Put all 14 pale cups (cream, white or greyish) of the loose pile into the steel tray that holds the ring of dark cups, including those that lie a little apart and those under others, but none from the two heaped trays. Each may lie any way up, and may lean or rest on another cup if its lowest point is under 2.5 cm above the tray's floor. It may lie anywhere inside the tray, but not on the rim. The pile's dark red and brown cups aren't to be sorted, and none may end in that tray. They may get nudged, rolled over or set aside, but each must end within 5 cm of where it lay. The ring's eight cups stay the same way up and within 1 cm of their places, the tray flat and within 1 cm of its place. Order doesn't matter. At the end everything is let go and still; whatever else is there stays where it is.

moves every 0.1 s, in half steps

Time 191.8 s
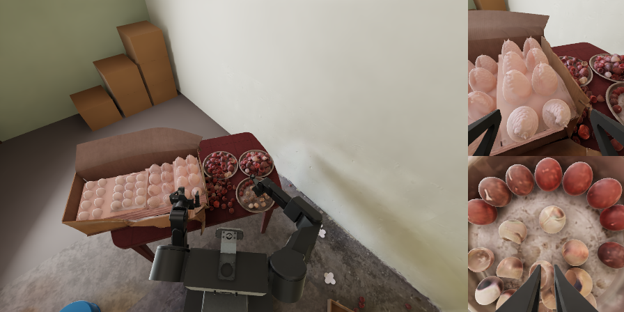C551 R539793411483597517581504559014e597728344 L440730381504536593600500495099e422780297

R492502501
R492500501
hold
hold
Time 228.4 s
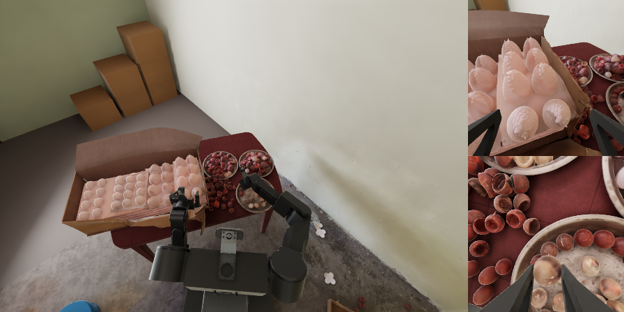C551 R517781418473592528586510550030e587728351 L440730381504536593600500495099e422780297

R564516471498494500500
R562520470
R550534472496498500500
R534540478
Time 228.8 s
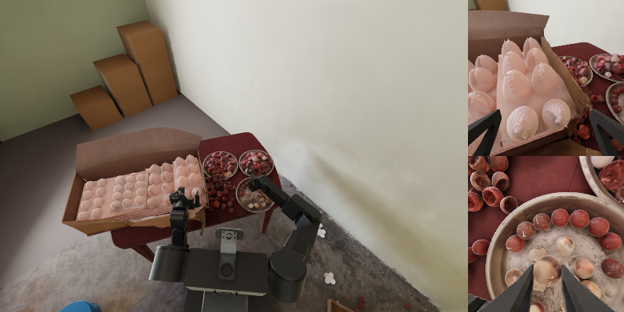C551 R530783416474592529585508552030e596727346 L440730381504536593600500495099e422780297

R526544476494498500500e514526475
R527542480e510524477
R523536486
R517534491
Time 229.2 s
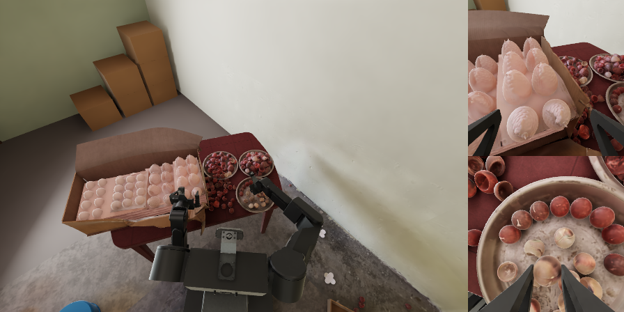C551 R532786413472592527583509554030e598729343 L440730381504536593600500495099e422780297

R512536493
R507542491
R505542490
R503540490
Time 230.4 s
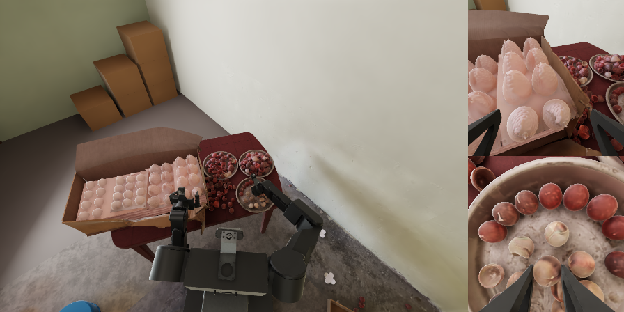C551 R535793413473593527585510552030e598731342 L440730381504536593600500495099e422780297

R492510497
R492502499
R496500498
hold
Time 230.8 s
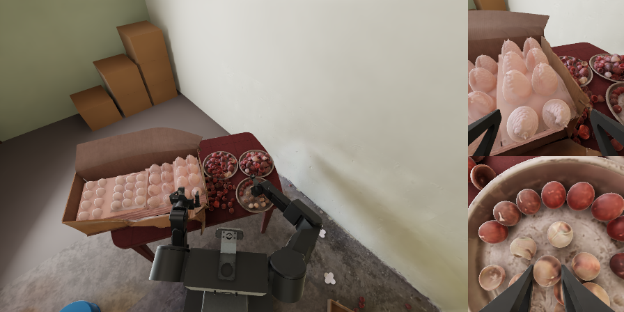C551 R534793413473593526585510552030e597732342 L440730381504536593600500495099e422780297

hold
R498500500500498500514
R498500500500498500512
R500500500500500500507
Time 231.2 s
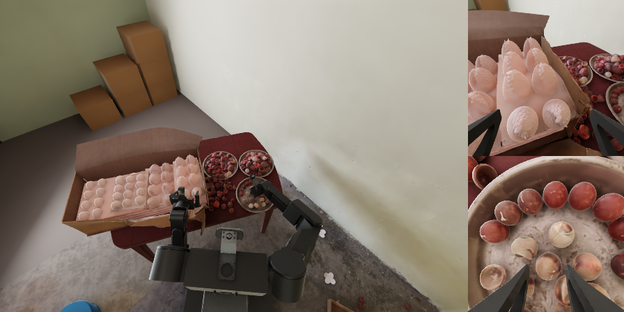C551 R534793412473593526584510553041e597732342 L440730381504536593600500495099e422780297

hold
hold
hold
R504466504
R507430510
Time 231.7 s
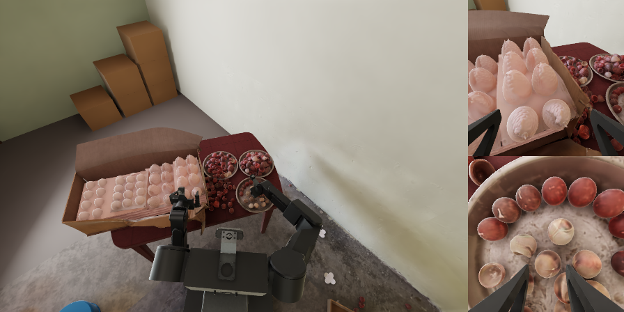C551 R534793411474594523584510553041e597732342 L440730381504536593600500495099e422780297

R478430504506496502500
R448436500512492505500
R433462483510488505500
R424476475508488505500
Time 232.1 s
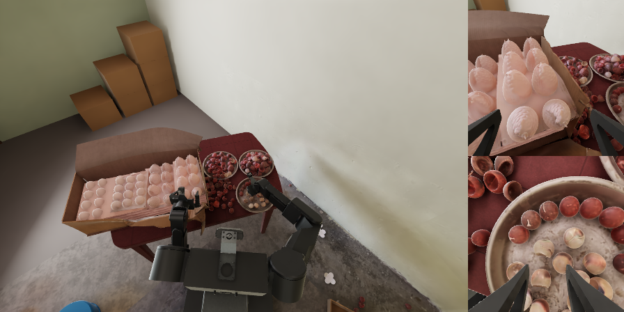C551 R527785411472592527583509555041e596731344 L440730381504536593600500495099e422780297

R414484468506486506500
R415492464504486506500e468532504
R421496461502488504500e466534502
R419496462503490508500
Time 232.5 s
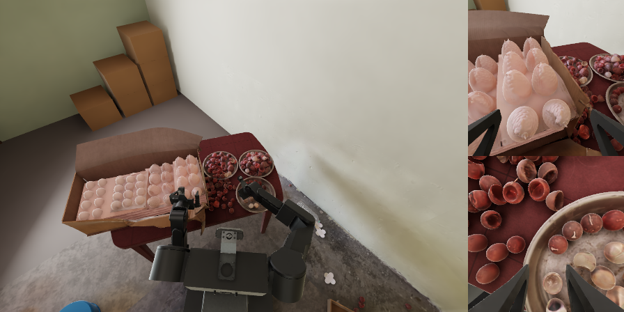C551 R512785405469591528579509560041e590736345 L440730381504536593600500495099e422780297

R420486470504488506500
R422488469504488506500
R419492466504486506500
R423494461504488504500
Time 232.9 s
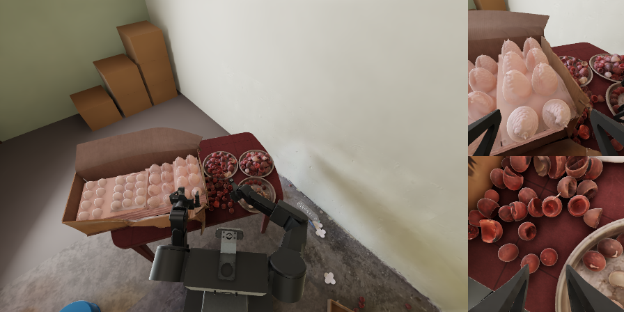C551 R500784401465589528575509565041e583739347 L440730381504536593600500495099e422780297

R423496463504488504500
R423494463502488506500
R434494469504490506500e460526501
R452494475502492504500e472522498
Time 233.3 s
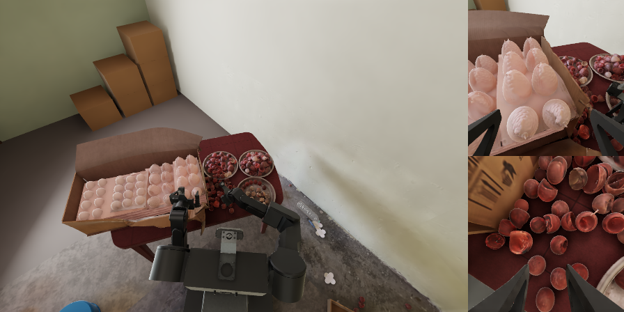C551 R485784395462588529571508570041e574742349 L440730381504536593600500495099e422780297

R462506477498494504500
R469504490502496504500
R475510492
R477514490500496502500
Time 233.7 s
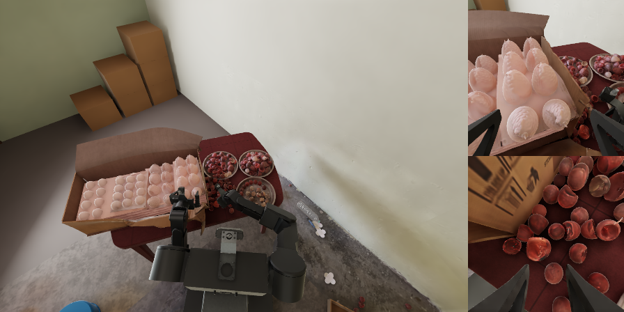C551 R479785393459587528568509572041e570745349 L440730381504536593600500495099e422780297

R485516493
R492512497
R490510497
R488510495500498500500
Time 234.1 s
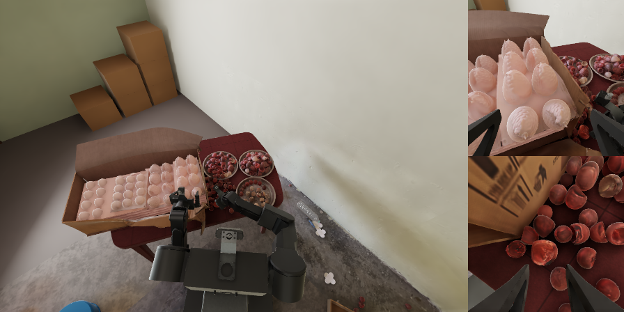C551 R476786392458586528568509573041e568746349 L440730381504536593600500495099e422780297

R488512495
R494510498
R496506498
hold
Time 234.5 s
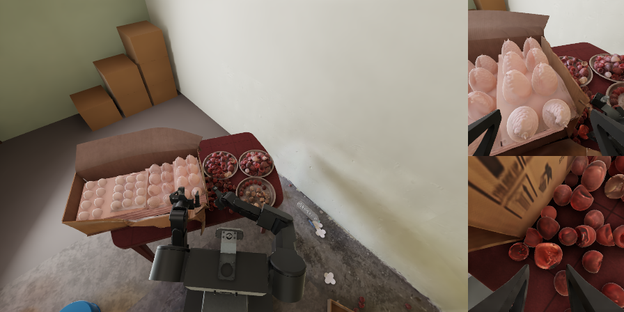C551 R475788391458587528567509573041e567746349 L440730381504536593600500495099e422780297

hold
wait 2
R500508500500500500512
R498514500500500500512
R498518498500500500506
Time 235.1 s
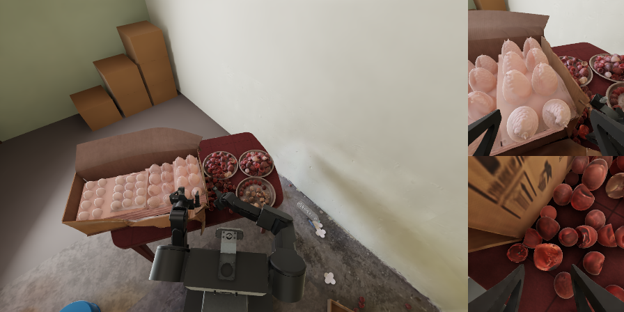C551 R475789391458586528567509573052e567747349 L440730381504536593600500495099e422780297

R498512498
R498512500
R496510504
R496514502
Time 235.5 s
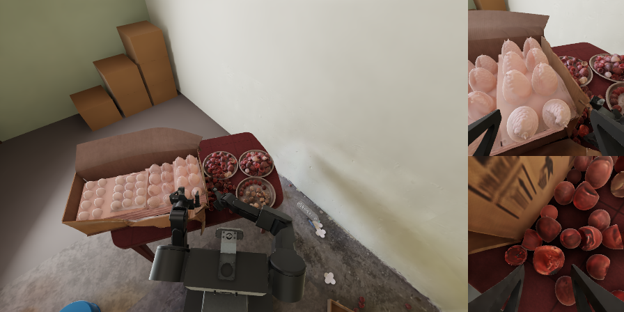C551 R474791392458586528567509573052e566748348 L440730381504536593600500495099e422780297

R496516502
R496516502
R498510502
R498510502
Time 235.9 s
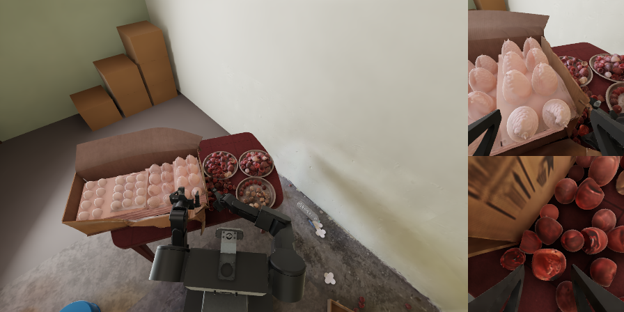C551 R473794392458586528567509573052e565748348 L440730381504536593600500495099e422780297

R498512504
R496516502
R498516502
R498516502
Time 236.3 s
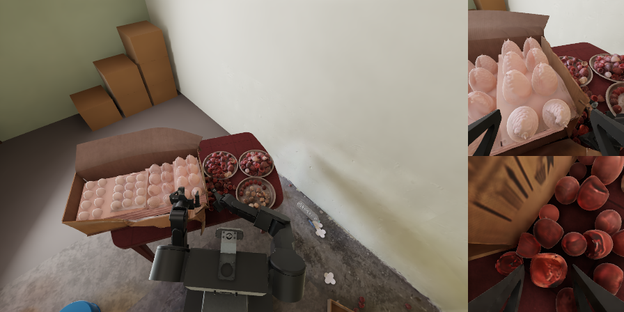C551 R473796393458586528567509574052e564749348 L440730381504536593600500495099e422780297

R498510502
R500506502
hold
hold
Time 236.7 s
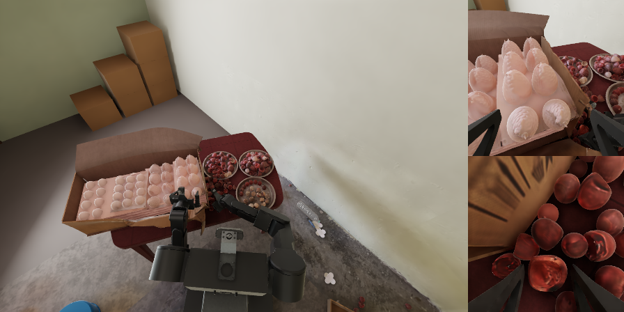C551 R472798393458586528567509573052e563749348 L440730381504536593600500495099e422780297

hold
R500500500500500500495
R500500500500500500495
R500500500500500500492
R500500500500500500492
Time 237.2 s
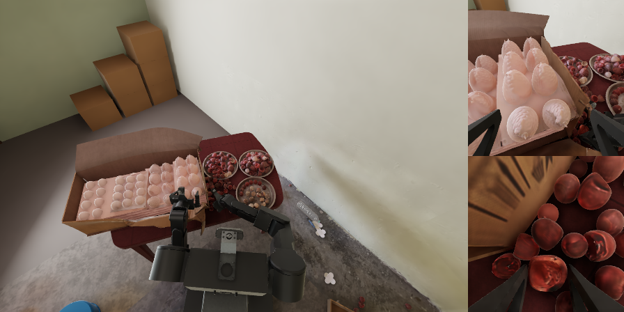C551 R472798393458586528567509573043e563749348 L440730381504536593600500495099e422780297

R500500500500500500492
R500498500500500500492
R500500500500500500492
R500500500500500500492
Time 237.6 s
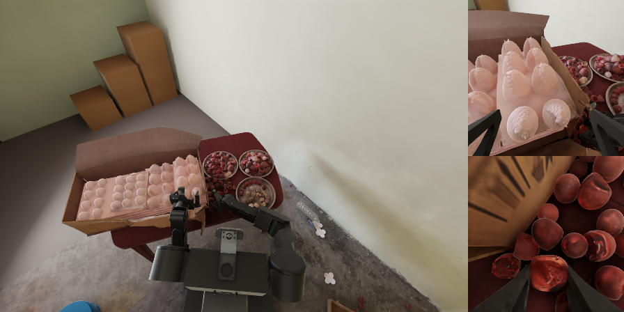C551 R472798393458586528567509573038e563749348 L440730381504536593600500495099e422780297

R500500500500500500495
R500498500500500500506
R500486506
R501472512
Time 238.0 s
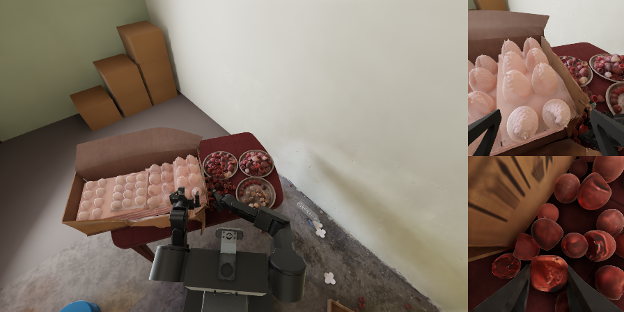C551 R473798393459587528567509573038e563749348 L440730381504536593600500495099e422780297

R497438516494506500500
R495408518488510501500
R475406548490510507500
R461422569491510509500
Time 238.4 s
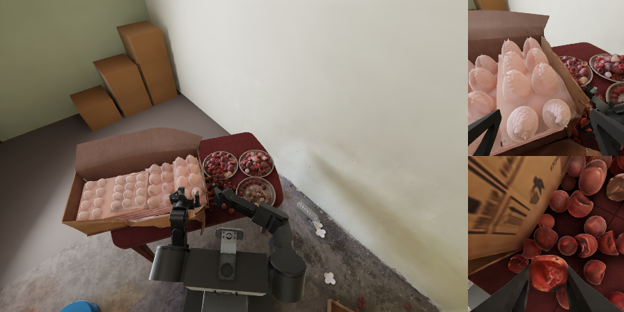C551 R470787396460589521572516568038e560745352 L440730381504536593600500495099e422780297

R476458558492510503500
R496498554494510498500
R497516548492508499500
R494514551494510498500
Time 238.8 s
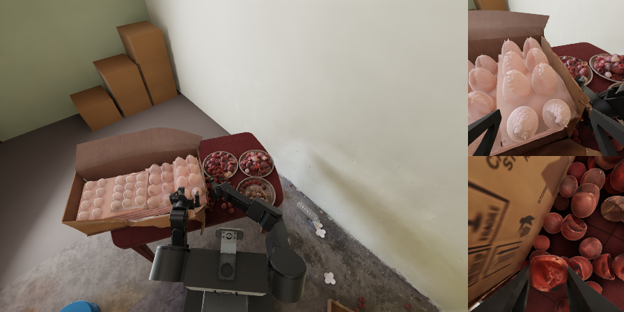C551 R467789403462591517575520563038e553742355 L440730381504536593600500495099e422780297

R493494539498506500500
R500496526
R505502520
R505506514
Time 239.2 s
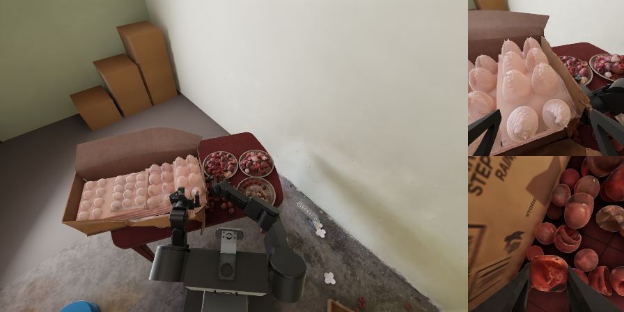C551 R467791407462591517576520562038e550741356 L440730381504536593600500495099e422780297

R501506508
R498506506
R498508504
R500512502
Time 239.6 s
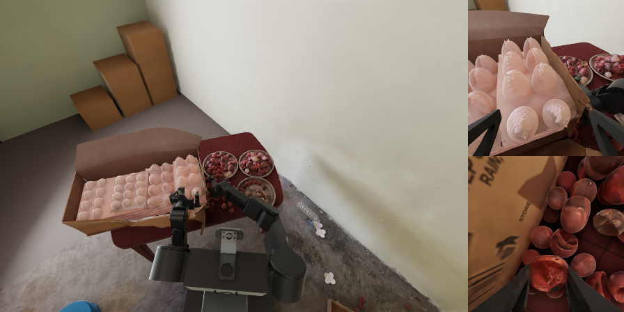C551 R467793408462591518576520562038e550741356 L440730381504536593600500495099e422780297

R500514500
R500512496
R500506496
hold
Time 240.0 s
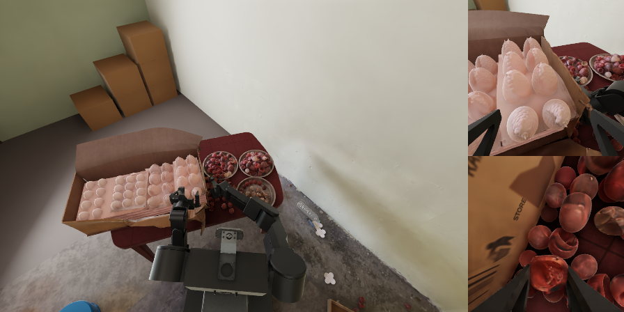C551 R467794408462591517576520561038e549742356 L440730381504536593600500495099e422780297

hold
hold
R498498500500500502514
R500500500500500502508
hold
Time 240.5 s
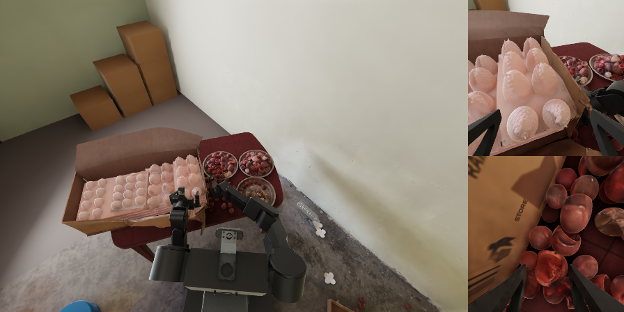C551 R467794408461590518576521561047e549742356 L440730381504536593600500495099e422780297

hold
hold
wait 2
R506464506
R513430509
